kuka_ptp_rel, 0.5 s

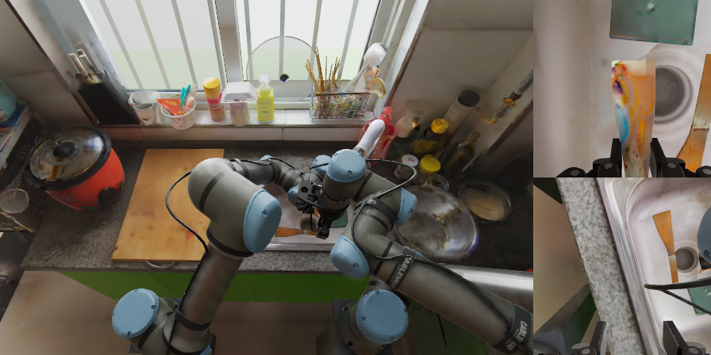R joints -35 -53 -132 -83 91 -20, 245 -182 367, 1 5 -100, 96 -26 0, 50. L joints -127 -135 -90 -49 96 49, 459 -169 77, -1 11 -99, -100 -6 0, 25. Camera -132 -39 1187, 56 2 -83, 2 -100 -2

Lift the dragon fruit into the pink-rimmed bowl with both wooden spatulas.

R: GRIP(49.3)
L: PTP_REL {A1 0.86, A2 -1.66, A3 -2.00, A4 3.78, A5 0.06, A6 0.87}
L: GRIP(0.5)
